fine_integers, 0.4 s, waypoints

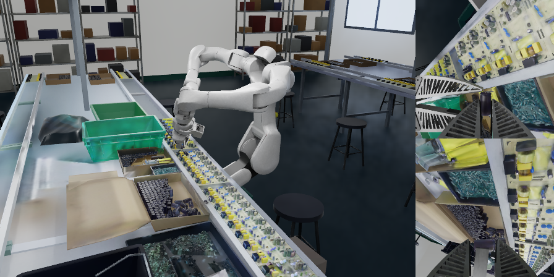R 453 20 171, 39 72 -58, -92 26 -31, 39. L 463 44 171, -9 -67 -73, 40 65 -65, 15. Camera 912 1686 826, -32 -88 -34, -94 34 0
45274,1971,17057,-14692,16528,3818,3856,46263,4427,17073,6321,27961,-11199,1525

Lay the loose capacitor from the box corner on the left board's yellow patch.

45163,1915,16991,-14655,16585,3877,2219,46293,4504,16985,6306,27964,-11191,32
